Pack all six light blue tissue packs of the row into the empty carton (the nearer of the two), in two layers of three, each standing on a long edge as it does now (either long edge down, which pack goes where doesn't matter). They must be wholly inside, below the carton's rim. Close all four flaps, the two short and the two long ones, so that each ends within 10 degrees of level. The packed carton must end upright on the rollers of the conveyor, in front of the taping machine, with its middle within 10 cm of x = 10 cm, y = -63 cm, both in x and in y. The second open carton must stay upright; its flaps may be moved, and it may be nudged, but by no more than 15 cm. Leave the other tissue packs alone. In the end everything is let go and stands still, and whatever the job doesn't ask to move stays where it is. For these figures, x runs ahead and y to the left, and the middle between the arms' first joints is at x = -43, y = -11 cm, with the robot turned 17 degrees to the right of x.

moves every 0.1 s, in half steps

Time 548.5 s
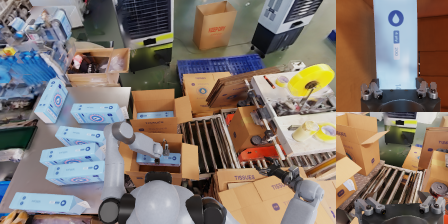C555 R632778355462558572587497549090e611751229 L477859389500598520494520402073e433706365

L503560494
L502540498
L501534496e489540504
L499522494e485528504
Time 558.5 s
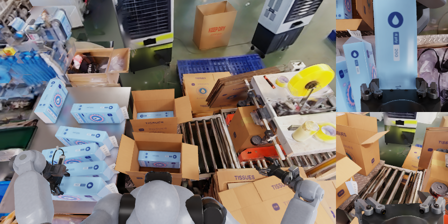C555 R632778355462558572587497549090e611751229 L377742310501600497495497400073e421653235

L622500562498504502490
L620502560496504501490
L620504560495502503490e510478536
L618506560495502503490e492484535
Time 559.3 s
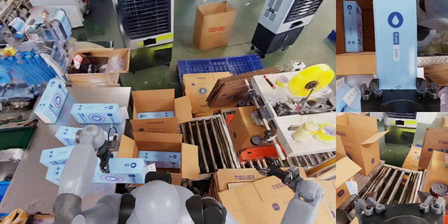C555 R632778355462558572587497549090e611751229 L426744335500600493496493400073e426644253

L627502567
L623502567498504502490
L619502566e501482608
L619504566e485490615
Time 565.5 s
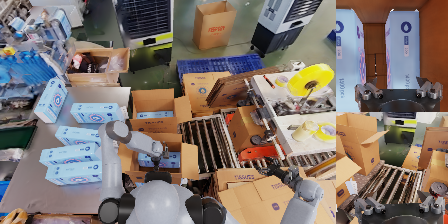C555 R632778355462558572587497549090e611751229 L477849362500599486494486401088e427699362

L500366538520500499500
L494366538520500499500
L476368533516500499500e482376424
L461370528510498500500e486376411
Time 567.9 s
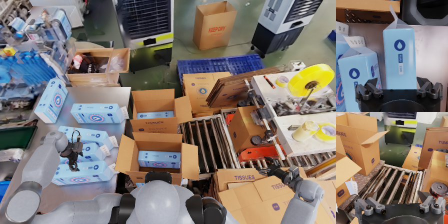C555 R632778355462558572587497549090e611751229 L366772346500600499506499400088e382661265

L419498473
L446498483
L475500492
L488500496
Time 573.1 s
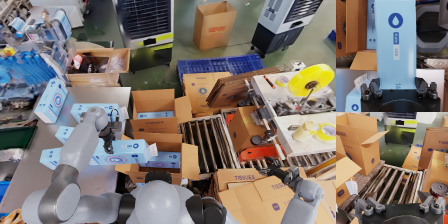C555 R632778355462558572587497549090e611751229 L426742359500600499502499400073e417642273

L628508537500508500490
L625506539502508500490
L623506540502506502490e515498571
L625508539500506502490e505504582
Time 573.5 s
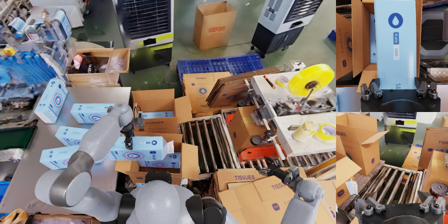C555 R632778355462558572587497549090e611751229 L451744366499600499499499400073e422641285

L633506540500508498490
L618504535502508498490
L602504533e532506564
L569502523e510510552
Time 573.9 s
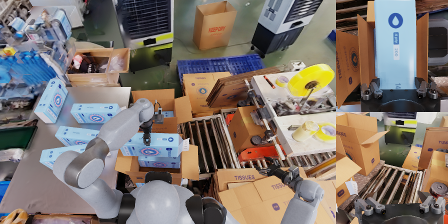C555 R632778355462558572587497549090e611751229 L472746372500600499495499400073e428641298

L550500516
L523498510
L512498504
L504498503
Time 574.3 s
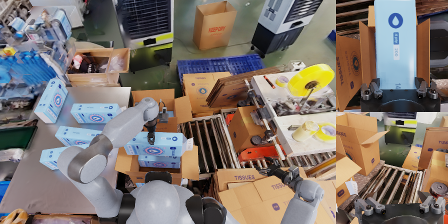C555 R632778355462558572587497549090e611751229 L476746373500600499495499400073e429642302

L504498503
L504498503
hold
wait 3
L500514500
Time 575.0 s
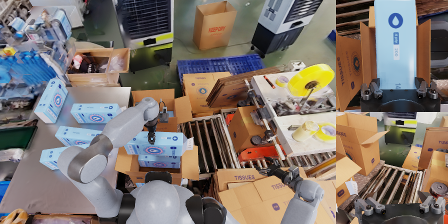C555 R632778355462558572587497549090e611751229 L477746374500600500495500400073e429642302

L500528500
L498562498
L498590500
L497618493e483526568
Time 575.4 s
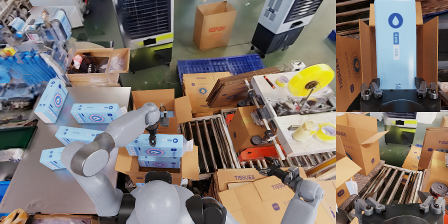C555 R632778355462558572587497549090e611751229 L477759376500600502495502400073e429644309

L496630489e481532578
L499634484500502500490
L499634482502502500490
L496634475508502501490
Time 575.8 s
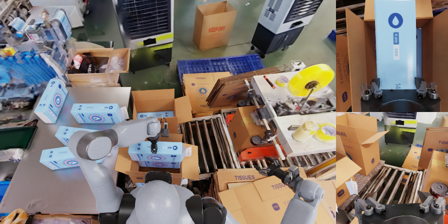C555 R632778355462558572587497549090e611751229 L477785376501600506495506400073e428651323

L496636473512502500490
L495634469512502500490
L495634467510502500490e508566588
L493616470508502501490e505570582
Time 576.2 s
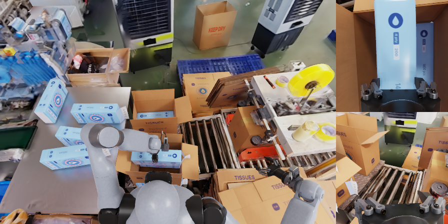C555 R632778355462558572587497549090e611751229 L477811373501598517495517402073e430661338

L497596471506500501490
L500576478
L499568480500502500490
L495552479496500499490e488550539
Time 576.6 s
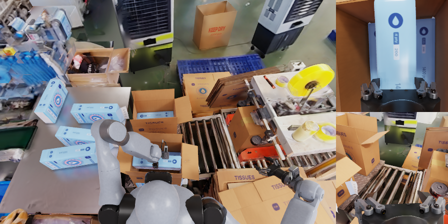C555 R632778355462558572587497549090e611751229 L477824371501598520495520402073e433671348

L496538475494500499490e479542529
L500528486488500500490
L503526496484502501490
L501528516486500502490
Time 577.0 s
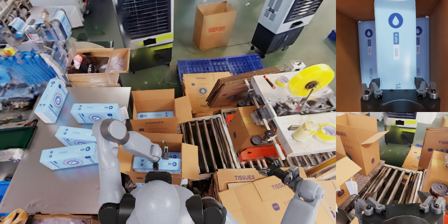C555 R632778355462558572587497549090e611751229 L477832368501599511494511401073e431678353

L499534520484500501490e494538523
L500538522484500499490e492544525
L499540518484498499490
L500550514492498501490
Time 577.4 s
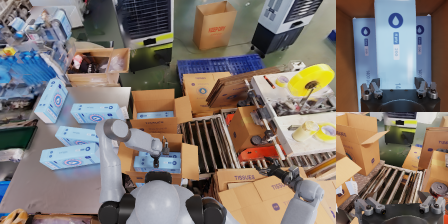C555 R632778355462558572587497549090e611751229 L477839372500600501494501400073e431687358

L500562512
L500568502e495568530
L498570498e488572526
L500574498
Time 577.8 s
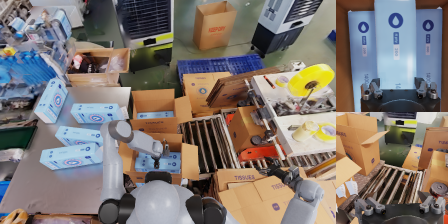C555 R632778355462558572587497549090e611751229 L477853374500600501495501400073e432699363

L502578498
L500568498
L497554495e490556511
L498540498e485546508
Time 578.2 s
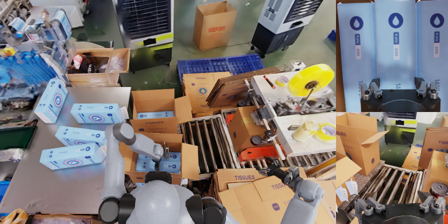C555 R632778355462558572587497549090e611751229 L476865374500600501494500400073e433710366

L501532496
L503516496
L502504498
hold
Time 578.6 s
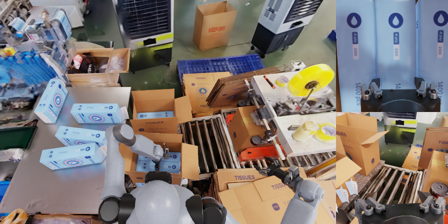C555 R632778355462558572587497549090e611751229 L476868374500600500495500400073e432714367

L503500496
L503500494
L503500494
L503500496
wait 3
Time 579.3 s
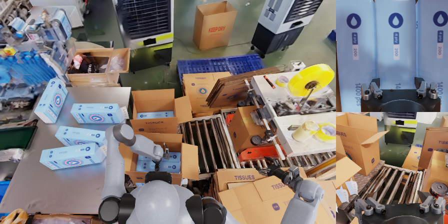C555 R632778355462558572587497549090e611751229 L477868374500600500495500400073e432714367

L500498498498500500514
L500498498500500500509
L500484502500500500508
L498472502
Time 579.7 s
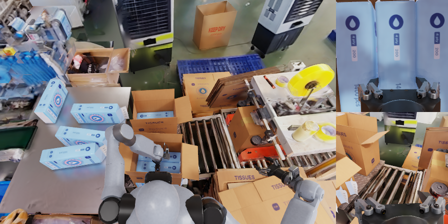C555 R632778355462558572587497549090e611751229 L477866373500600499494500400080e431712366

L497440506500500500509
L495414503500500500509e471432481
L500386502502500500508e470408471
L500374498
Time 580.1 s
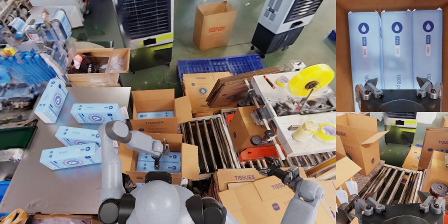C555 R632778355462558572587497549090e611751229 L477851374500600500494500400088e428700363

L496368499
L488370502
L471374501e483386428
L457376503502498502500e485386417
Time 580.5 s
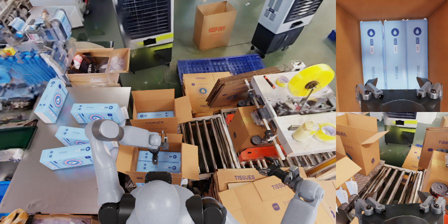C555 R632778355462558572587497549090e611751229 L475822374500600500494500400088e422676350

L438380506503498505500
L436384506504498503500
L432386509504496503500e472416396
L429388511506498503500e483422392
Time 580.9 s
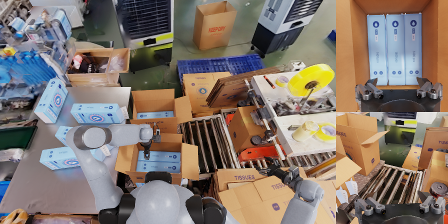C555 R632778355462558572587497549090e611751229 L463798375499600502494501400088e416659331

L417396525507498505500
L411406534506496503500
L405424551506494503500
L398436565508494503500e476488458
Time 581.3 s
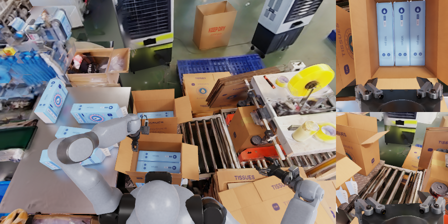C555 R632778355462558572587497549090e611751229 L445780383496600506494505400088e410652316

L395456572506496503500
L392468578506496503500
L393484584506494503500
L395496584506494503500
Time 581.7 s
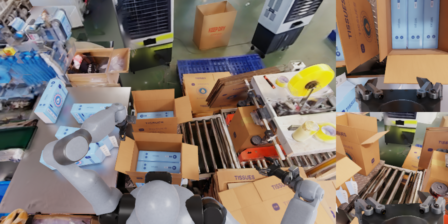C555 R632778355462558572587497549090e611751229 L425774399493599510495510401088e406654316

L395504586505494505500
L395506586505496505500
L395506586506496503500e465544543
L393504586506494503500e463548543
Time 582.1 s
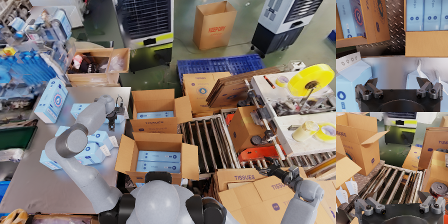C555 R632778355462558572587497549090e611751229 L405774416490598514496514401088e402660324

L397504587506494503500
L399502587505496505500
L393504586505496505500
L389506585505496505500
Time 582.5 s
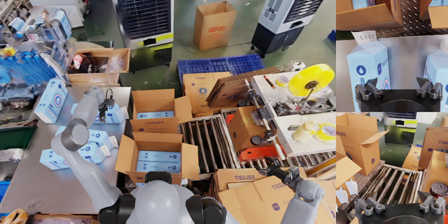C555 R632778355462558572587497549090e611751229 L386774434487598518496518402088e399671335

L389506585505496505500
L391504586507496505500e486584561
L402502579507496505500e490588559
L412504571506494503500
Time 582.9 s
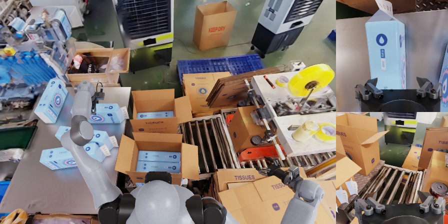C555 R632778355462558572587497549090e611751229 L366775450484596522497521402088e398685346

L437502551
L456502533
L481500517
L491502505
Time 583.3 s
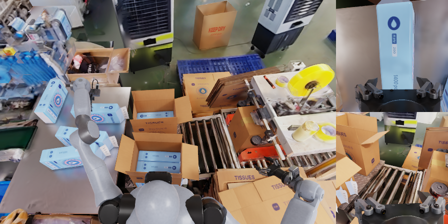C555 R632778355462558572587497549090e611751229 L359775456483596523498523403088e399696352

hold
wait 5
L498514502
L497526504
L497544508
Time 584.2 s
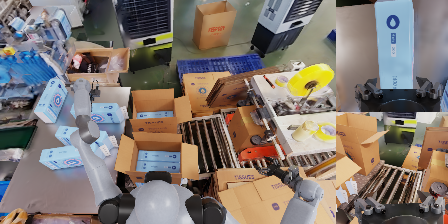C555 R632778355462558572587497549090e611751229 L359778456483596522499522403088e399698353

L496554512
L498548510
L501534508
L503522509
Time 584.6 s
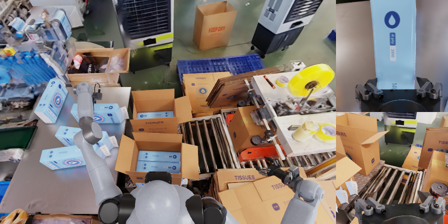C555 R632778355462558572587497549090e611751229 L358787458483596522499522403088e400704355

L501524508
L501522496500500498500
L501516484497500493500
L497506467494502489500
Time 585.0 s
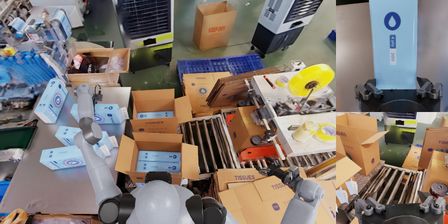C555 R632778355462558572587497549090e611751229 L359790457486597522498522402089e399705355

L495506459492502489500
L496506453490502486500
L499504453490502484500
L498500461492502487500
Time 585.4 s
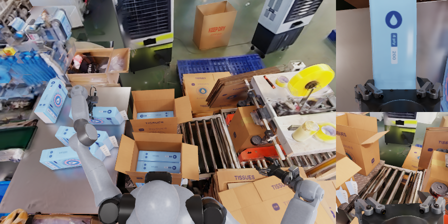C555 R632778355462558572587497549090e611751229 L359791448496599515498515401089e394704352

L497496469492502489500
L498496486495500493460
L494500497500498498460
L496502497500500500460
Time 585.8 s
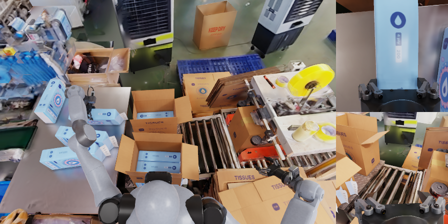C555 R632778355462558572587497549090e611751229 L359790445500599513498513401079e393705352

L498502500500500500460
L498502500500500500460
L496502499500500500460
hold
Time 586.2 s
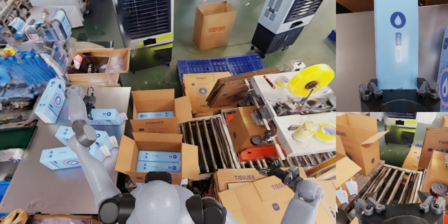C555 R632778355462558572587497549090e611751229 L359790445500599513498513401078e393705352

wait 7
L500490498
L500480498
L513454492
L527430494
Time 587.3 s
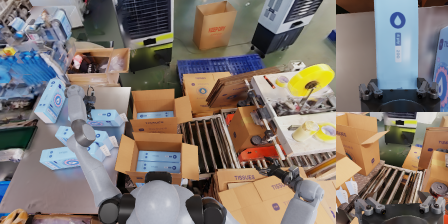C555 R632778355462558572587497549090e611751229 L360787443500599511499511401078e393701350

L548396494
L561382488
L569372485
L574372484
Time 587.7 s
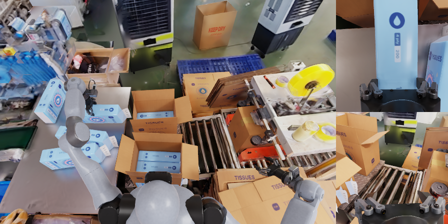C555 R632778355462558572587497549090e611751229 L372767439500599511499511401076e394685343

L581380477
L586390471506502501490
L599408463506502501490
L606422456506504499490
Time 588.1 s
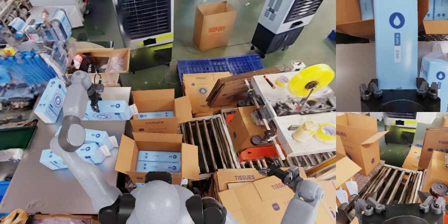C555 R632778355462558572587497549090e611751229 L389749432500599513499513401076e397670332

L616442448504504499490
L620456445506504501490e531430432
L625472441506504501490e535436435
L617484438
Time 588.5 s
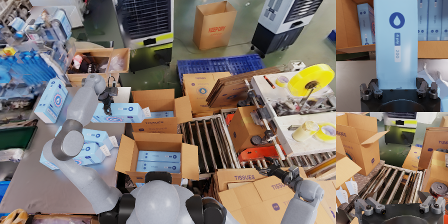C555 R632778355462558572587497549090e611751229 L412743421500599516498516401075e402658320

L614494435504504501490
L621494439506506501490
L624494437506504499490
L621496439506504501490
